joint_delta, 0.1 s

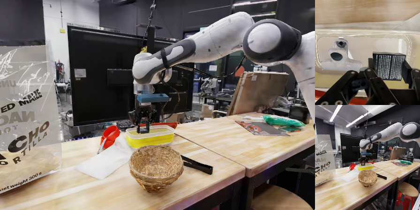R joints 13 25 3 -88 -2 112 22, 653 178 79, -3 -1 -100, 10 99 -1, 44. Camera -32 604 345, 79 -58 -18, -59 -81 4

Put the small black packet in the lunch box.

R499510500465500558499499
